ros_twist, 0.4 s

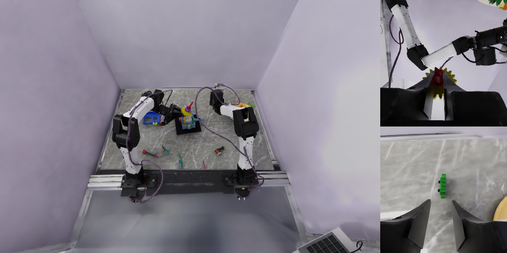R 572 -201 79, 89 -9 -45, -9 -100 3, 38. L 320 36 241, -22 -89 -40, 97 -14 -20, 13. Camera -196 22 937, 53 -3 -85, -2 -100 2

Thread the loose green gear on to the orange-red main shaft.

right_twist: {linear: {x: 0.002, y: -0.003, z: -0.007}, angular: {x: 0.00, y: 0.00, z: -0.01}}
right_gripper: {position: 0.038}
left_twist: {linear: {x: 0.000, y: 0.000, z: 0.000}, angular: {x: 0.00, y: 0.00, z: 0.00}}
left_gripper: {position: 0.000}
